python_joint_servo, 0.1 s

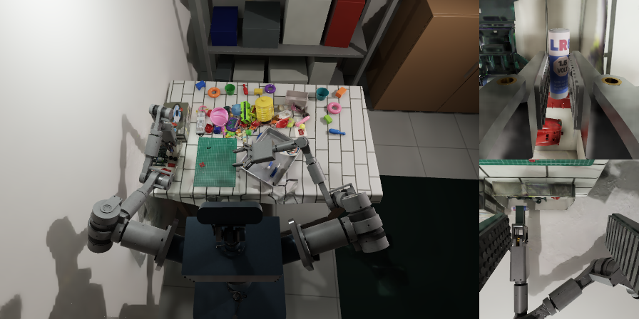R joints -68 91 88 -94 77 79 118, 424 12 167, 0 90 -43, -100 0 1, 65. L joints 27 99 -101 -64 -4 120 -13, 539 353 79, 1 1 -100, -8 -100 -1, 13. Camera -200 -37 1321, 47 2 -88, 0 -100 -2
right.servo_j([-1.190, 1.593, 1.539, -1.637, 1.340, 1.377, 2.059])
right.gripper.move(0.065)
left.servo_j([0.479, 1.729, -1.769, -1.116, -0.071, 2.101, -0.234])
left.gripper.move(0.013)

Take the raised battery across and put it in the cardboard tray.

right.gripper.move(0.067)
left.servo_j([0.479, 1.729, -1.770, -1.116, -0.071, 2.101, -0.233])
left.gripper.move(0.007)
